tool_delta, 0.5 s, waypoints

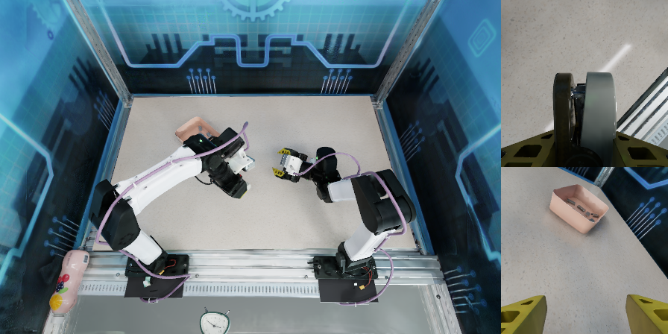R 97 837 510, -83 26 49, 31 -52 80, 53. L -45 787 371, 34 94 -6, 68 -29 -67, 31. Camera 944, 0 86 50, 100 0 0

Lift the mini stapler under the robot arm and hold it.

R575448512529553444499 L501500498497499497494
